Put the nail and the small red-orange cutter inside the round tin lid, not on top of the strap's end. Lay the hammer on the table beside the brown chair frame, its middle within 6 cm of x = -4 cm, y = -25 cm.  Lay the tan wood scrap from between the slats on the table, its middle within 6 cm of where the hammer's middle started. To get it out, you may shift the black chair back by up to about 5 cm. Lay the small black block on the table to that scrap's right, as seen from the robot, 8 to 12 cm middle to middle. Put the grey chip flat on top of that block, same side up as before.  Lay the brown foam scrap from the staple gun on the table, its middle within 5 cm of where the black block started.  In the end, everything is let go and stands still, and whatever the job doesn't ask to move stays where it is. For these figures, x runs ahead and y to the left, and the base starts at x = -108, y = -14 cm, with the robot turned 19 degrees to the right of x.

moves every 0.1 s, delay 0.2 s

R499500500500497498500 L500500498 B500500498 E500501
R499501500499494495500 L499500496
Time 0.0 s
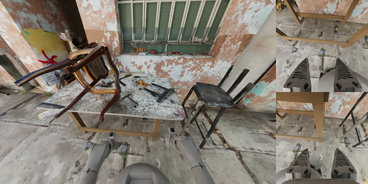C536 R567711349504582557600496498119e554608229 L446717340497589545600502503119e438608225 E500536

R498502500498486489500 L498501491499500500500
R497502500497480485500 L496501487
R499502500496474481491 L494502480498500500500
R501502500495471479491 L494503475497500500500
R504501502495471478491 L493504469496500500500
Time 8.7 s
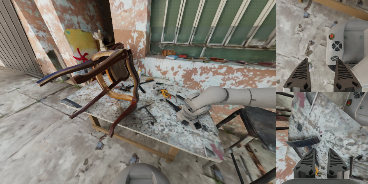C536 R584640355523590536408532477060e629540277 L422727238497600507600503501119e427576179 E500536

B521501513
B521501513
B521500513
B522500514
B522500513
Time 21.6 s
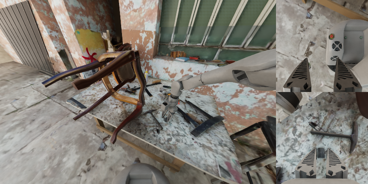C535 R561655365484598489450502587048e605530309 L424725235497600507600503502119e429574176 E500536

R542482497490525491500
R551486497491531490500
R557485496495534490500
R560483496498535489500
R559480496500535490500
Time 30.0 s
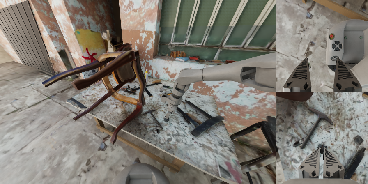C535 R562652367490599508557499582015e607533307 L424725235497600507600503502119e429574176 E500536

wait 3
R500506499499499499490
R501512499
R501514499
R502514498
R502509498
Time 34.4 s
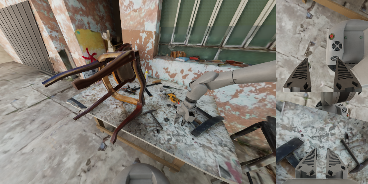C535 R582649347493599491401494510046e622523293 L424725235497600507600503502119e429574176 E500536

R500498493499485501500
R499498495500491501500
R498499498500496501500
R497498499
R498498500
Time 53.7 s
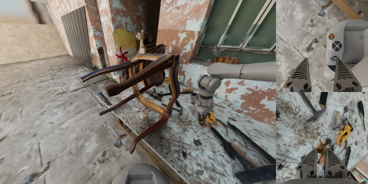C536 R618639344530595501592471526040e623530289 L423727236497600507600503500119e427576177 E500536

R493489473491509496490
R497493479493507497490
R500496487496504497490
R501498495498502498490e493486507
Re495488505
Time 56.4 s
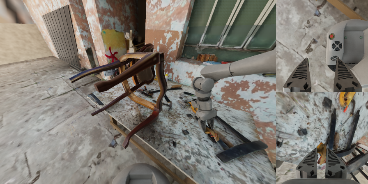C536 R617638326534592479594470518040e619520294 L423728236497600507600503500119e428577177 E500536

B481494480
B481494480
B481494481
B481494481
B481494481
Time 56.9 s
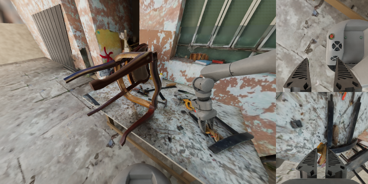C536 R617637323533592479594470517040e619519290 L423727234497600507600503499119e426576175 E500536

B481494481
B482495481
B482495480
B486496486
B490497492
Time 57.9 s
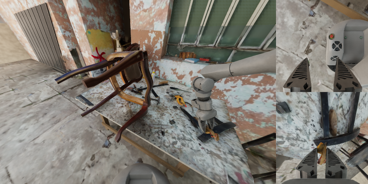C536 R617637327534592480594470518040e621519293 L424727236497600507600503500119e428576177 E500536

R504500494500502502490
R507500488500504503490
R516503474500510506490
R524506465500514508490e522498466
R531517464500516507490e520504467
R533523476502516505490
R539531482503516500490
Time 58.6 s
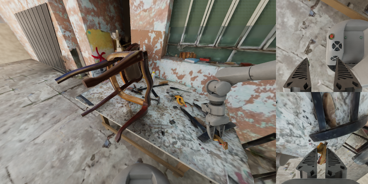C536 R628641315521595475598478500040e627522283 L424727236497600507600503500119e428576177 E500536

R542535486504515496490
R540526503507512491490
R538517513508509488490
R523514509504505492490
R507516500501502497490
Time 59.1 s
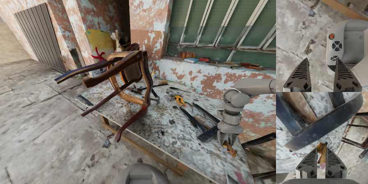C536 R649654315526595481592470476040e632528274 L424727236497600507600503500119e428576177 E500536

R500511498500500499529
R498504499500499500529
R498501500500499500527
R498501501500500501506
R498500501
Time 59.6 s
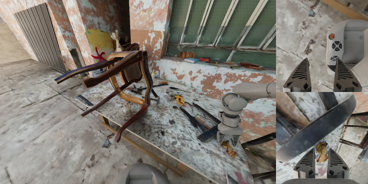C536 R651658314528594481591468474067e631530274 L424727236497600507600503500119e428576177 E500536

hold
hold
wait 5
R499494501
R498488502
R485478503500500502500
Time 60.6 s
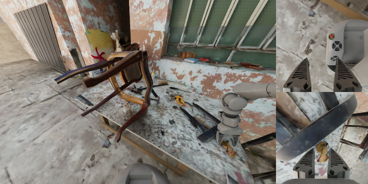C536 R651657314528594481591468474067e632529274 L424727236497600507600503500119e428576177 E500536

R473472501500500505500
R457472501501499509500
R445474498502499511500
R440476504504497514500
R439477513506495516500e502486491
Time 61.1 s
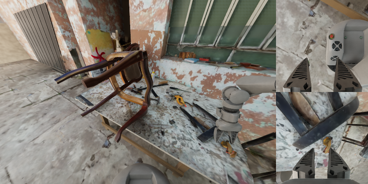C536 R634646313518596480594478475067e633526270 L424727236497600507600503500119e428576177 E500536

R450482525509490516500e501491497
R463484538512486515500
R477492534511487512496
R486500525508489509500
R493503522507490507500
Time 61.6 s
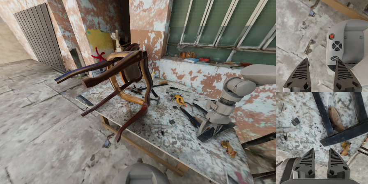C536 R611637328493600499600507496065e634524267 L424727236497600507600503500119e428576177 E500536

R497504521507491506500
R502505522508491504500e500496499
R505505525508491503500e500492499
R514499541512490501500
R523503541512490500500
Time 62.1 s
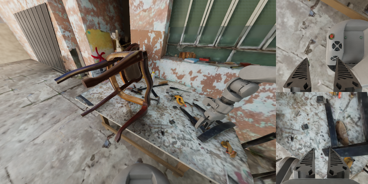C536 R613639340486598511598513515063e634526267 L424727236497600507600503500119e428576177 E500536

R535508537510491498500
R546511536509491495500e498498508
R546512527506493493500
R542510523505495493500
R529508514503497496500
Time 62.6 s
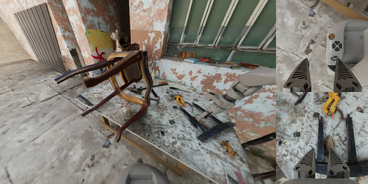C536 R631642357489596524595503531063e633526270 L424727236497600507600503500119e428576177 E500536

R519507506501499498500
R509504502
R503502500
hold
hold
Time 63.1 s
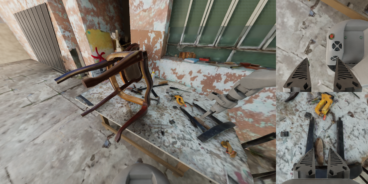C536 R639645361493596527594498533063e632526273 L424727236497600507600503500119e428576177 E500536

R499506503500498499500
R498513505
R496524508499497499500
R496533509499496499500
R493527503499497500500
R490518496
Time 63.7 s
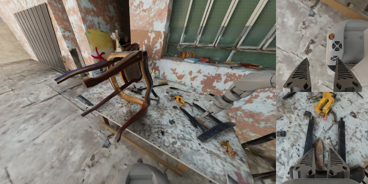C536 R638652365493596526593496537063e631528276 L424727236497600507600503500119e428576177 E500536

R489508497
R488503497
R493504498
R496507500
R498509501
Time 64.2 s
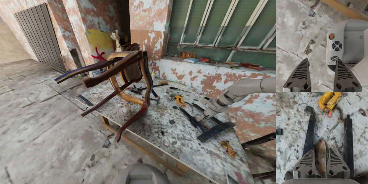C536 R635658363493596525592497538063e630531279 L424727236497600507600503500119e428576177 E500536

R498510500
R499506500
R499503500
hold
R498500502
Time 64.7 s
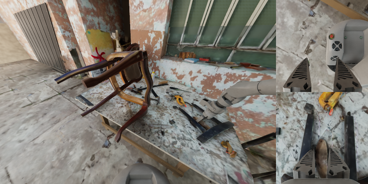C536 R634661363493597525592497538063e629532279 L424727236497600507600503500119e428576177 E500536

R498499502
R499499502
hold
hold
hold
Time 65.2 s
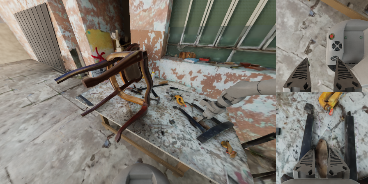C536 R634661363493596525592497538063e629532279 L424727236497600507600503500119e428576177 E500536

hold
R500500500500500500460
R500500500500500500460
R500500500500500500460
R500500500500500500460
R500500500500500500460
hold
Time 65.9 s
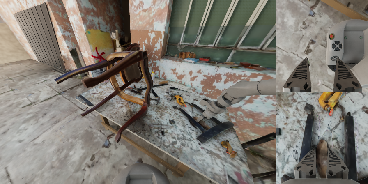C536 R634661363493596525592497538051e629532280 L424727236497600507600503500119e428576177 E500536

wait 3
R503499504
R505498508
R504495518
R504491528499499500490
R495484537503498499490
R486479541507499498490
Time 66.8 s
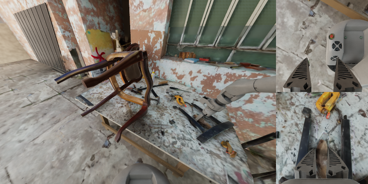C536 R636657373493596526592497538051e627532284 L424727236497600507600503500119e428576177 E500536

R479473543511499497490
R474468543513499497490
R464471537511500498490e504497495
R457475532510500498490e501501499
R454491513505499498490
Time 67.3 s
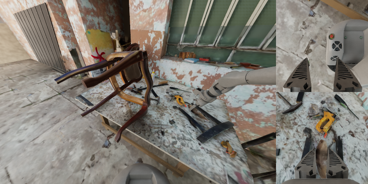C536 R623644394496590544592486538051e624530288 L424727236497600507600503500119e428576177 E500536

R447496506502498499490
R442498504
R441502499
R442507492497497499490
R443510488495497499490e485511518
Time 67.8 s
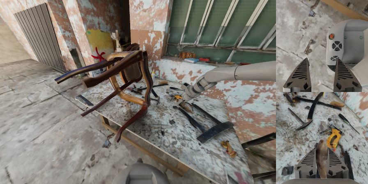C536 R597640400497587549591482537051e621530293 L424727236497600507600503500119e428576177 E500536

R444513483494497500490e483514518
R447523473492497500490
R449522472491497500490
R449520472490497501490
R452522470490498501490
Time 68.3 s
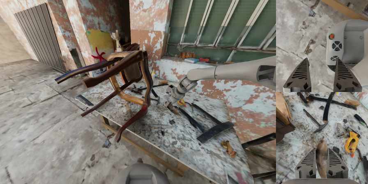C536 R566647390493592538590489543051e611534302 L424727236497600507600503500119e428576177 E500536

R453522469490498501490e476518515
R461523473491497501490e477521512
R470529473491498500490
R483525483495499500490
R494519493
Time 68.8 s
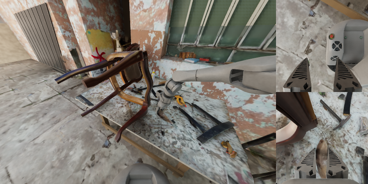C536 R546656379490596525589497546051e602539308 L424727236497600507600503500119e428576177 E500536

R501511499500499499516
R501505498499499499516
R501502498499500500515
R503502497
R503502497
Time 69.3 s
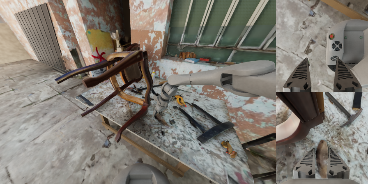C536 R544660378490597524589498546065e599543310 L424727236497600507600503500119e428576177 E500536

R502502497
R502502498
R502501498
R502501499
hold
